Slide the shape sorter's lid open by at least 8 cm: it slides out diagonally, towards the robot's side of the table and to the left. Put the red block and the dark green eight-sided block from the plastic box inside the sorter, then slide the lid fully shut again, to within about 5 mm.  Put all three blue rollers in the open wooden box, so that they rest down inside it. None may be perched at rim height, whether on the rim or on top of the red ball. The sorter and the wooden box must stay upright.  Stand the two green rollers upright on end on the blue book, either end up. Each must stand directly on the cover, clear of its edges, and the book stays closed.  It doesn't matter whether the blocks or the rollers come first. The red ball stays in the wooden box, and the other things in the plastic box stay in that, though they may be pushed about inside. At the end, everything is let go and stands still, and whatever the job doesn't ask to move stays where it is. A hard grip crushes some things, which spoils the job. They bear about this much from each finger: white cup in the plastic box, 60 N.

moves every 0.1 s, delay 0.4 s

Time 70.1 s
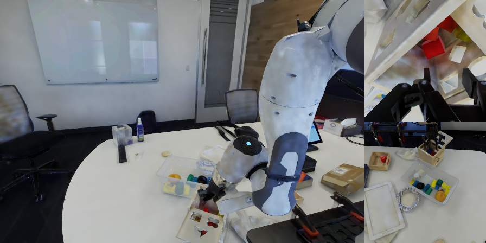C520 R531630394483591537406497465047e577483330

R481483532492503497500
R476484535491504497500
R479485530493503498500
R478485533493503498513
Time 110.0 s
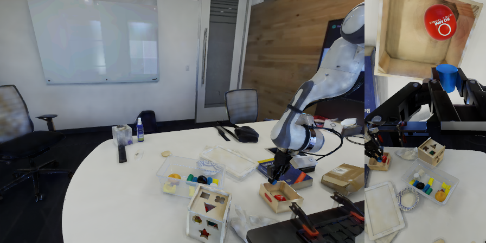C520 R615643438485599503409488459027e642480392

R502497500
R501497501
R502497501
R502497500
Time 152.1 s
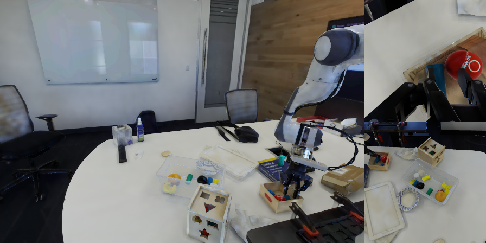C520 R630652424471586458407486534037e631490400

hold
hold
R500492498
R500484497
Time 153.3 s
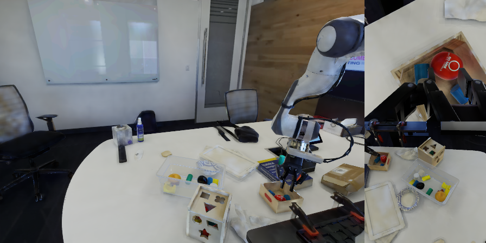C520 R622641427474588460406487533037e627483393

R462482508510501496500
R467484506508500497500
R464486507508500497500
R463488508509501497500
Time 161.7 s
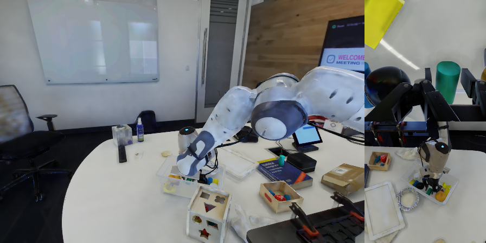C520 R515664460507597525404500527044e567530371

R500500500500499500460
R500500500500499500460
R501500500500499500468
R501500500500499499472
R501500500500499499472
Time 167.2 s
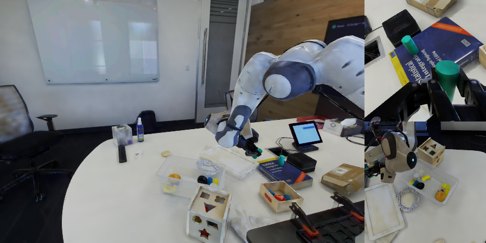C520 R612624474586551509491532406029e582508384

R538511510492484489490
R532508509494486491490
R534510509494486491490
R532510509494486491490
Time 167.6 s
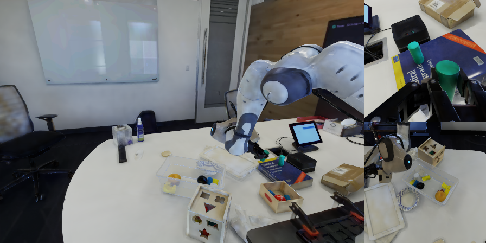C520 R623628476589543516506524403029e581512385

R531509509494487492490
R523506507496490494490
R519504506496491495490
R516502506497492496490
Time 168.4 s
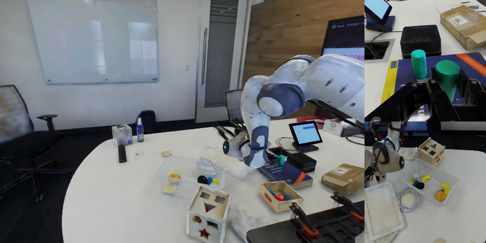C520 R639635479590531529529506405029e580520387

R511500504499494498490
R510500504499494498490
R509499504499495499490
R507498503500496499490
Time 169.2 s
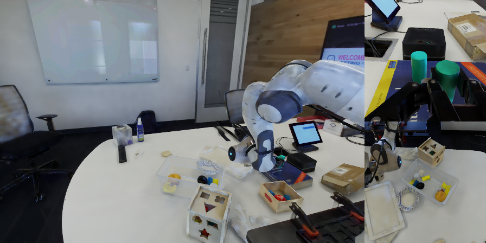C520 R645638481590527535537499407029e580523388

R502495502
R502495501
R500495499
R498496498
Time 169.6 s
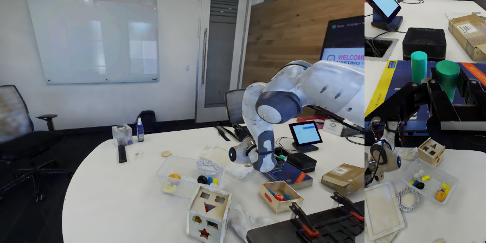C520 R645638481589527536538498407029e580524388

R497497497
R498498498
R500499499
R501499500
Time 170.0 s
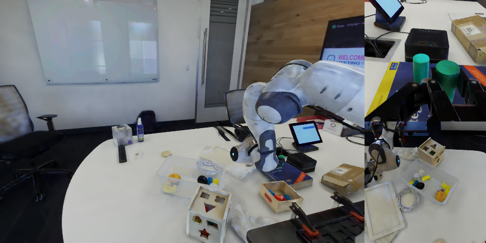C520 R646637482589527538540498408029e580524387

hold
hold
hold
hold
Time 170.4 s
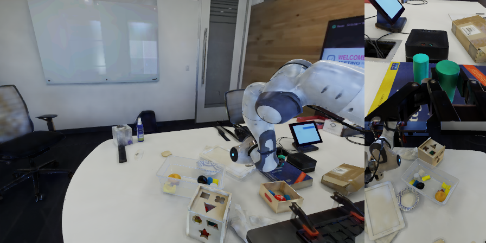C520 R645637481588527538540500408029e579523387

hold
hold
hold
hold
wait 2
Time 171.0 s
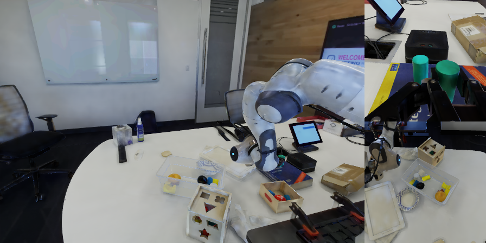C520 R646636481588527538539500408029e579523387

hold
R498507500
R498512500
R499513501
R500514502
R501515503
R501514504
R501515504
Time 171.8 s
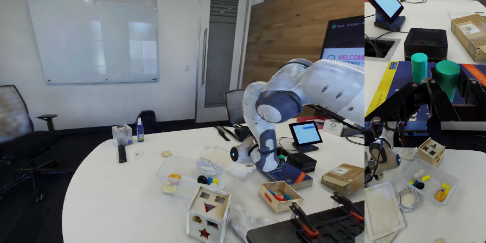C520 R645638481588528537539499408029e580523387

R500515504
R500515504
R500516503
R501513503
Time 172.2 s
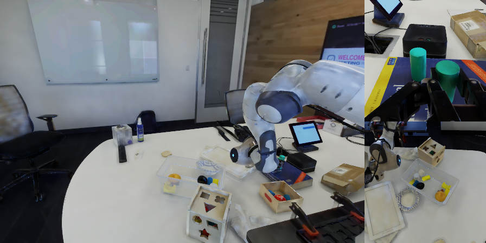C520 R646640480588529537539499408029e580524388

R501511503
R501508504
R501507503
R501506503
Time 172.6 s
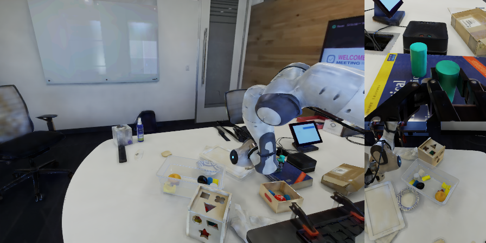C520 R645643480588529537539499408029e580526388

R501506503
R502506502
R502504501
R501503500
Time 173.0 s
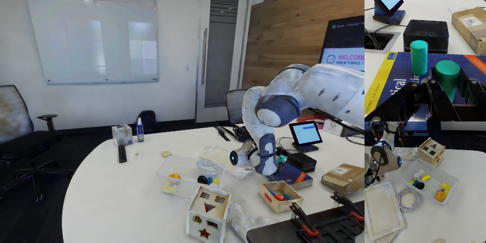C520 R645643481588529538540499408029e580527388

R501503499
R500503499
R500503499
R500503499
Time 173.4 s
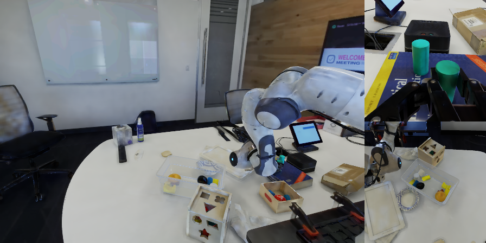C520 R645644481588527538540500408029e580528389

R500503499500500500528
R500503499500500500528
R500503499500500500528
R500501499500500500521
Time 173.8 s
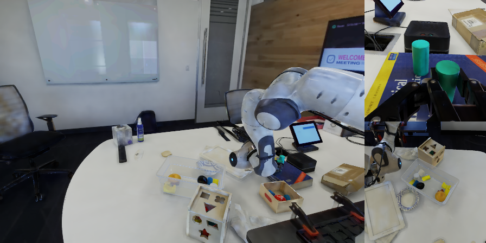C520 R645644482589527538539500408029e580529389

R499499500500500501512
R498497501
R498496501
R499496500
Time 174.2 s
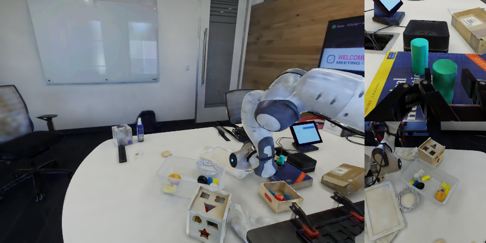C520 R646645481589527537539500408054e580530389

R500496499
R500496499
R501496499
R501497498
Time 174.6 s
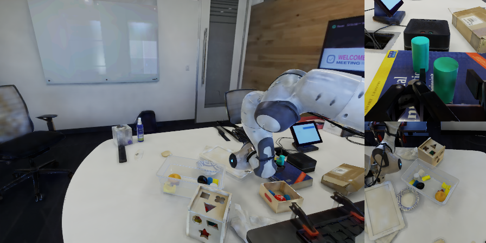C520 R645646482589527538539500408057e580530389

R502498498
R502490495
R502482493
R496465492500501501500
R489450492501502502500
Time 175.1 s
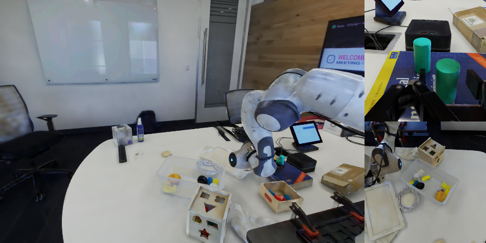C520 R645645482588527538539501408057e580529388

R476455489505507505500
R466466486509513509500
R459478482511517511500
R455488481512519511500
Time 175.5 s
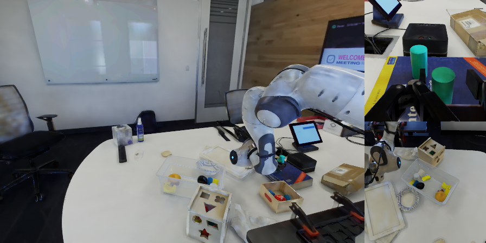C520 R645639481589528537537502407057e580524387

R454493483514519511500
R453495486515520511500
R453496487515520511460
R453496488515520511460
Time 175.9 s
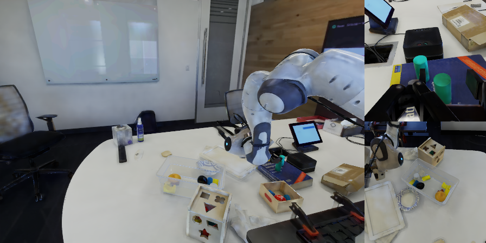C520 R635630478589536527523515404057e580514384

R452495488515520511460
R452495488515521511460
R452495487515521512465
R452496487515521512474
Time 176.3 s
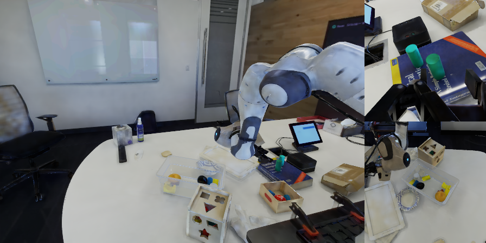C520 R622629473588545516501531405045e580511383

R452496487514521512484
R452496486514521511494
R452496486514521511500
R452496485514521511500
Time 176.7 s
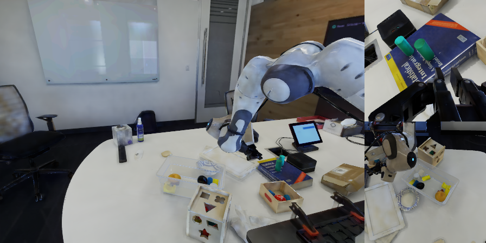C520 R608628470582556507477544413007e580508382

R453496485514521511500
R453496484514521511500
R453498484513520511500
R453500484513520511500
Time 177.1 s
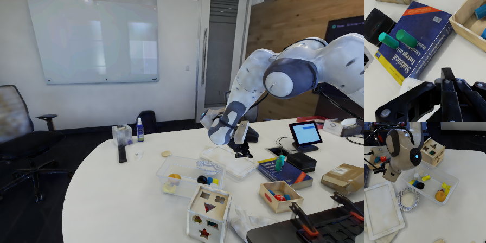C520 R594627467574567500454551427000e581505381

R454505486514520512500
R455509487514520512500
R457514487515520513500
R459517486514520513500
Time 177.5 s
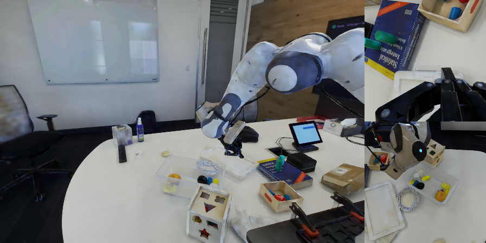C520 R580625463564577496434552446000e581502379

R461522484514520512500
R462524483514519512500
R464528482514519512500
R465531482514519512500
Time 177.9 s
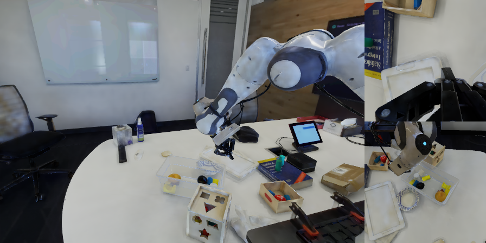C520 R567627461551586497418548470000e580500376

R469531483512519511500
R473530485511516510500
R478528489509514508500
R487522492506509505500
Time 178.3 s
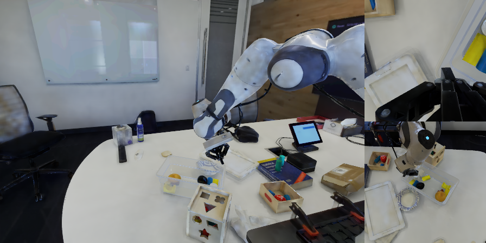C520 R555634458538593502408538494000e578500374

R489521493505507503500
R490519493504506503500
R490519493504506503500
R491519492503505502500
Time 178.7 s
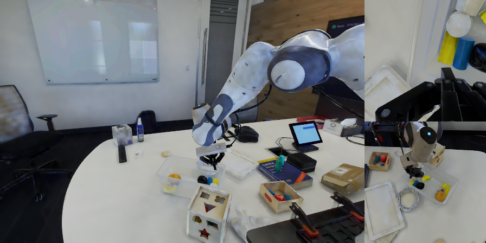C520 R547639455528596507404527511000e576501372

R492519493503505502500
R492518493503504501500
R492518493503504501500
R493517493502503501500
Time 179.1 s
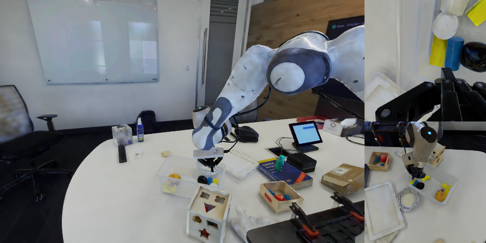C520 R544642455524597510404522519000e575502371

R495516494
R498514494
R499512495
R500511495
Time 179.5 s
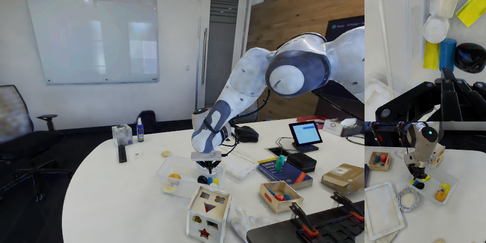C520 R542644454522597512405519524000e574503370

R500511495
R500511495
R499510495
R499508497
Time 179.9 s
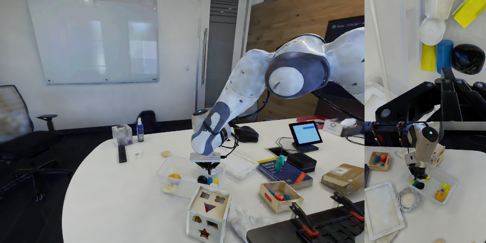C520 R541645454521597512405518525000e573504370

R498504499
R498501502
R498499503
R498498503
R499499503
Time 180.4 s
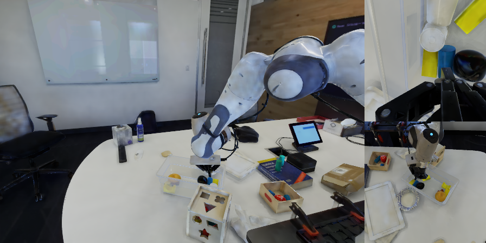C520 R542647452523597512405519524000e573505369

R500499502
R501500502
R502500501
R502501501
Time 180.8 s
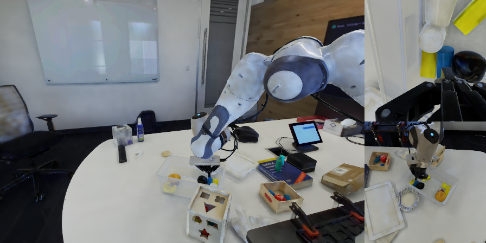C520 R541647452522597512405519524000e573505369

hold
hold
hold
hold
hold
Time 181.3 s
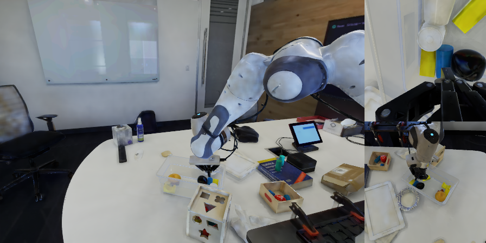C520 R541647453522597512405519525000e573506370

R501507501499499500500
R502515503497497500500
R503521503497497500500
R504525502498497501500
R504524501498498501500
R502522501
R498515502500497502500
R496509502500497502500
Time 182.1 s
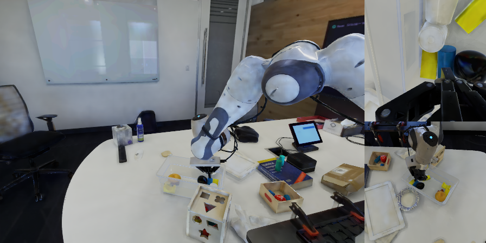C520 R543651454523597511405520524000e572508371

R495504502500497502500
R495502501500497503500
R494501501500497503540
R494501501500497502540
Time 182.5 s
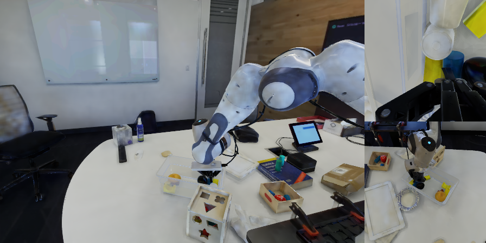C520 R545656454524597510405521524000e572512373

R494501501500498502540
R493501501500498502531
R493501501500498501522
R493502501500499501513
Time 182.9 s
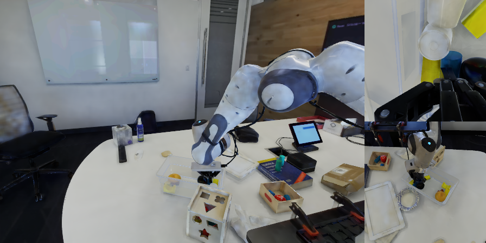C520 R544657454523597510405520523012e572513373

R493502501
R493503500
R495503499
R497503499
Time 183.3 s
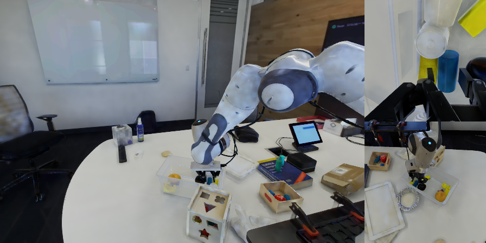C520 R542656454523597511405520523043e572513373

R499506494
R501508490
R502510488
R503509487
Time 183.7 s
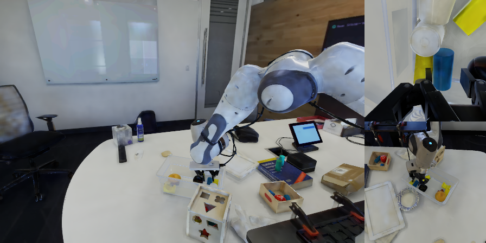C520 R541656455522597511404519523043e572513373

R503507490
R503507493
R504507495
R504508495
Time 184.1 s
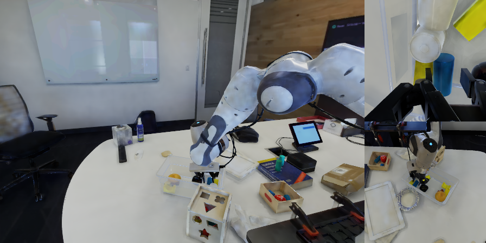C520 R541659453522597510405520522043e572514373

R503508496
R502505496
R501503497
R501501497
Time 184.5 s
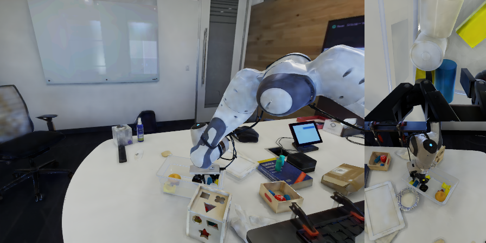C520 R542661452523597510405520522043e571515373

R500500497
R500500497
R500500497
R501500497
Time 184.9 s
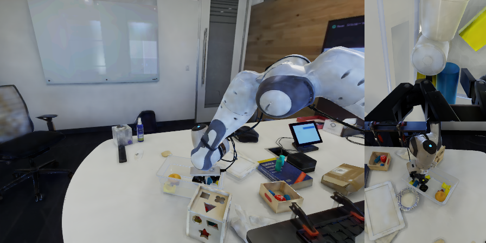C520 R543662452523597510405520522043e571516373

R502500497
R502499497
R502498498
R501498498
R500497498
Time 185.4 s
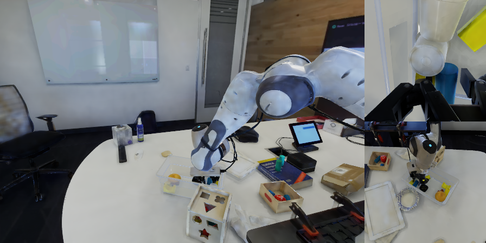C520 R542662452522597511404519522043e571516373

R500497499
R499497499
R499497499
R500498499
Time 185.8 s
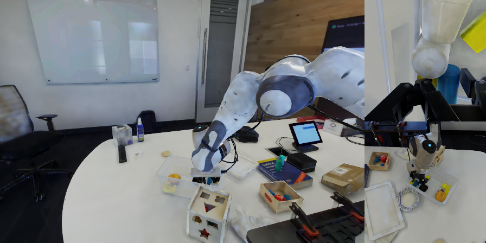C520 R543663452522597511404519522043e571516373

hold
hold
hold
hold
hold
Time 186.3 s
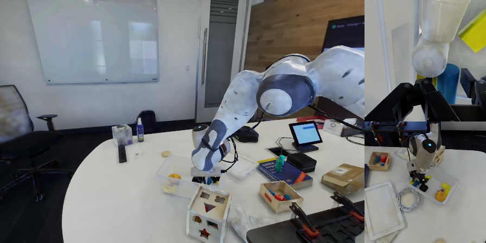C520 R543662451522597511404519522043e571516373

hold
hold
hold
R499500500
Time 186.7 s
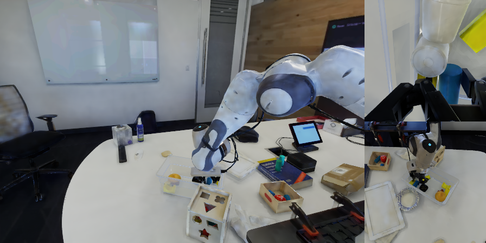C520 R543662451522597511404519522043e571515373

R497501500
R497501500500500500460
R498501501500500500460
R498501501500500500460
R499501502500500500470
R499501502500500500470
R499501502500500500470
R499501502
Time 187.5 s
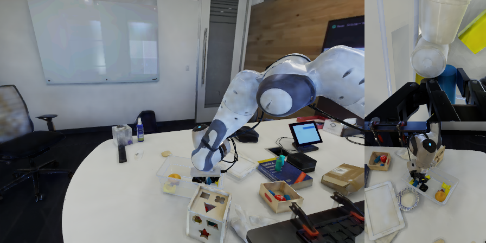C520 R542662451522597511404519522030e571515373

R499501502
R499501502
R499501502
R499493498
R499486494
R499467492
R501449489
R510432487
R518422486499500500490
R535423483498501501490
